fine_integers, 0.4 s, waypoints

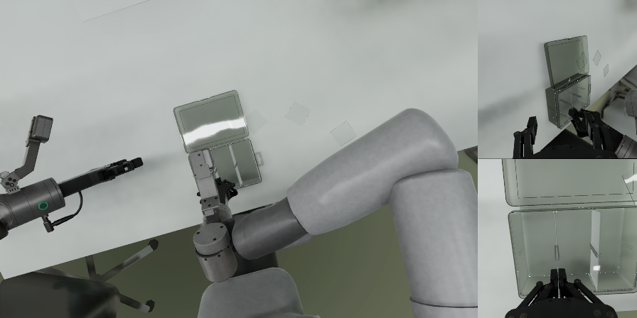R 205 21 51, 21 0 -98, -1 -100 0, 1. L 321 169 151, 0 -71 -71, -1 -71 71, 65. Camera 381 -93 762, -19 7 -98, -29 -96 -1
20464,2053,5075,-31214,175,-3237,131,32075,16855,15071,23584,-73,68,6477

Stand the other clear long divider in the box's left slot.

20467,2081,4809,-31258,184,-3235,1258,32085,16855,15069,23586,-75,63,6450
